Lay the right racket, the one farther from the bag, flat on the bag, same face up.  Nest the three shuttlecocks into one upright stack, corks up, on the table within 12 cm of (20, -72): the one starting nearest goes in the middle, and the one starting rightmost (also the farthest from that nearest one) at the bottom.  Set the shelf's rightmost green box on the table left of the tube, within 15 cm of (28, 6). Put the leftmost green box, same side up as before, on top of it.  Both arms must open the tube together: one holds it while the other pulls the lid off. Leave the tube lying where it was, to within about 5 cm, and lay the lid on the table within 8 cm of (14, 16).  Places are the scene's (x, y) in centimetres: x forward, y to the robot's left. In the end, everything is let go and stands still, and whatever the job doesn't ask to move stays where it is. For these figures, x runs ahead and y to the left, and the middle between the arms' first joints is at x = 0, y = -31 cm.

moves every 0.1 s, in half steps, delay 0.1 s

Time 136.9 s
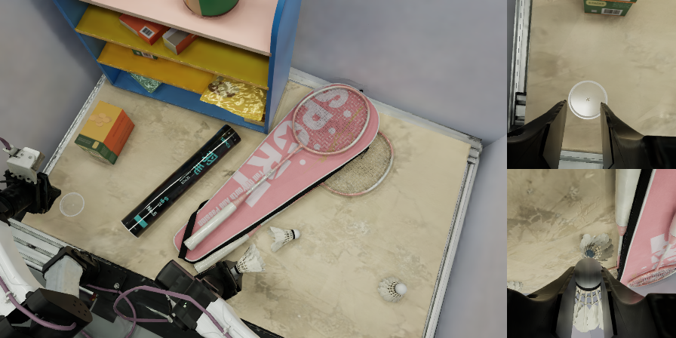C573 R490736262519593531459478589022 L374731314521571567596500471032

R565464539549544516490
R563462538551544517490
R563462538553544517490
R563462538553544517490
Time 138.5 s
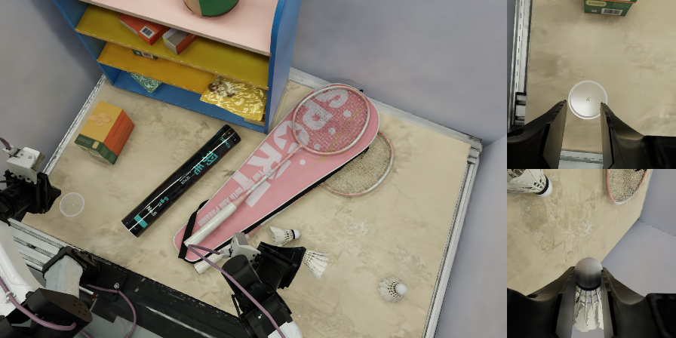C573 R527729272543559568533419549022 L374731314521571567596500471032

R574458508561548513490
R573458504561548513490
R574460502563546514490
R573458498563546514490
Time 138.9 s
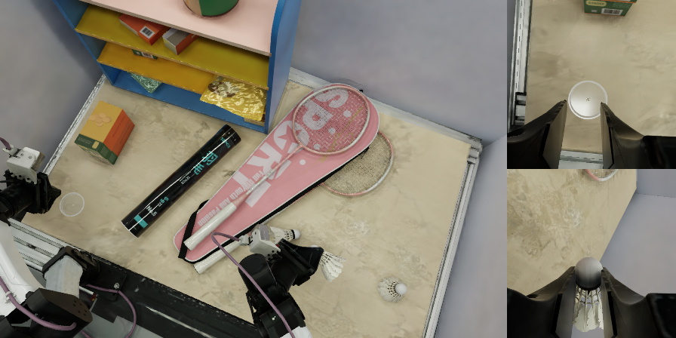C573 R537727272554548569545414524022 L374731314521571567596500471032

R573458496563548512490
R571456495563548512490
R570458491563548512490
R572460485563548512490
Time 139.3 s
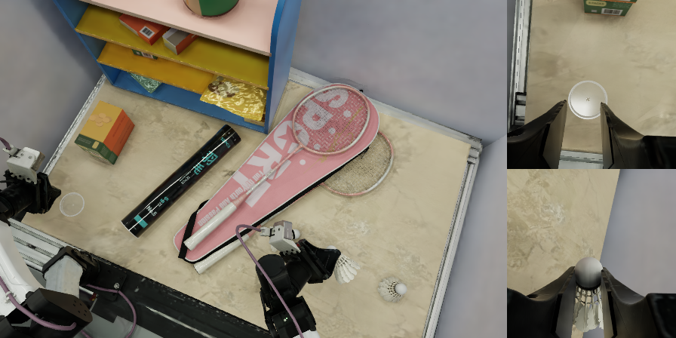C573 R546726272566537566551414497022 L374731314521571567596500471032

R572458483565546512490
R571458481565546510490
R569460478565546510490
R566460475566546508490
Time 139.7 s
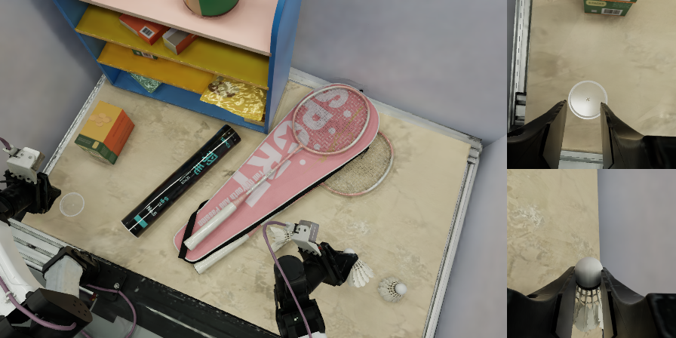C573 R556724270577526558551420469022 L374731314521571567596500471032

R566462473566546508490
R565466469564546508490
R564470468562546507490
R562472466562544507490
